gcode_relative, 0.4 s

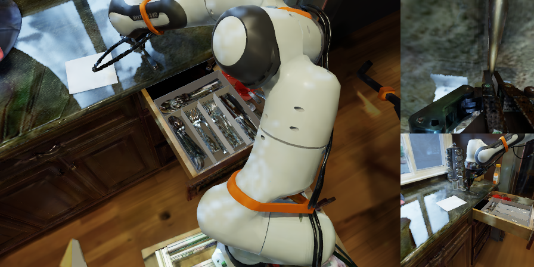R 700 77 34, 13 5 -99, -24 97 2, 7. Camera -40 150 780, 42 -17 -89, -36 -93 1

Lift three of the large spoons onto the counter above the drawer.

G91 G1 X-0.5 Y0.8 Z-0.1 A-0.3 B0.0 C-0.3 S0.0
